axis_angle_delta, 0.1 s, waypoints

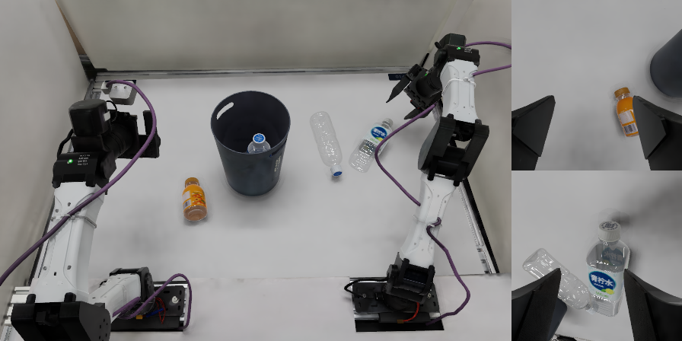R 509 -390 115, 36 20 -91, -59 -71 -39, 64. L 308 291 266, 83 -12 -55, -12 -99 4, 85. Camera -198 19 960, 51 1 -86, -1 -100 -2

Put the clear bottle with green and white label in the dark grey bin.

right position: -0.4 1.0 0.1; rotation: 0.77 0.54 0.34 2.5; gripper: 6.4
left position: -0.6 2.6 -1.1; rotation: 0.22 0.13 0.97 9.1; gripper: 8.6
